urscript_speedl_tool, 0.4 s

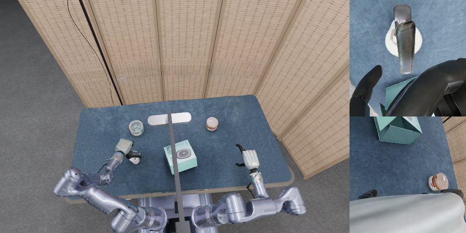R 356 1147 453, -60 65 47, 1 -58 81, 103, tips -17 67 142, -21 155 144, -31 82 98, -43 82 79, -60 84 69. L -305 1174 493, 26 96 9, 8 -11 99, 69, tips 1 76 138, 12 131 156, 20 80 98, 33 81 78, 48 86 68. Camera 1342, -2 84 54, 100 2 0

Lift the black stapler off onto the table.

speedl(in_tool([0.000, 0.000, 0.000, 0.00, 0.00, 0.00]), a=5) # right
rq_move(0) # right
set_thumb([0.000, 0.000, 0.000]) # right
set_index([0.000, 0.000, 0.000]) # right
set_middle([0.000, 0.000, 0.000]) # right
set_ring([0.000, 0.000, 0.000]) # right
set_little([0.000, 0.000, 0.000]) # right
speedl(in_tool([-0.005, 0.004, 0.003, 0.06, 0.03, 0.01]), a=5) # left
rq_move(89) # left
set_thumb([0.000, 0.000, 0.000]) # left
set_index([0.000, 0.000, 0.000]) # left
set_middle([0.000, 0.000, 0.000]) # left
set_ring([0.000, 0.000, 0.000]) # left
set_little([0.000, 0.000, 0.000]) # left
